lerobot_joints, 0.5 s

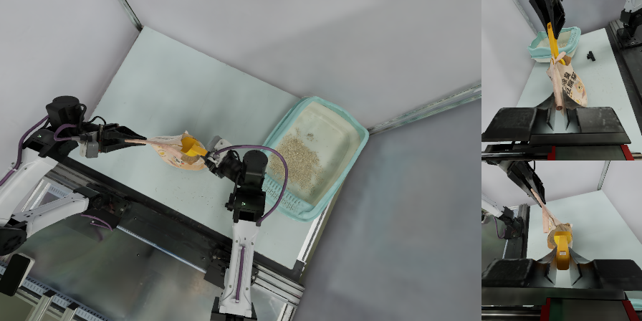R joints 17 94 81 -19 -62 -22, 349 -44 288, 12 96 -25, 98 -15 -10, 21. L joints 3 72 55 -24 77 63, 296 167 265, 23 -96 -14, -91 -16 -38, 12. Camera 313 -176 907, 11 4 -99, 44 -90 1
{"right_j1.pos": 17.3, "right_j2.pos": 93.7, "right_j3.pos": 81.1, "right_j4.pos": -18.9, "right_j5.pos": -61.9, "right_j6.pos": -21.9, "right_grip.pos": 24, "left_j1.pos": 3.0, "left_j2.pos": 72.3, "left_j3.pos": 54.9, "left_j4.pos": -23.6, "left_j5.pos": 77.2, "left_j6.pos": 62.9, "left_grip.pos": 14}

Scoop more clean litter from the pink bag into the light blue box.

{"right_j1.pos": 14.9, "right_j2.pos": 101.6, "right_j3.pos": 100.5, "right_j4.pos": -54.0, "right_j5.pos": -69.9, "right_j6.pos": -60.3, "right_grip.pos": 0, "left_j1.pos": 2.9, "left_j2.pos": 72.4, "left_j3.pos": 55.1, "left_j4.pos": -25.4, "left_j5.pos": 76.9, "left_j6.pos": 63.0, "left_grip.pos": 0}
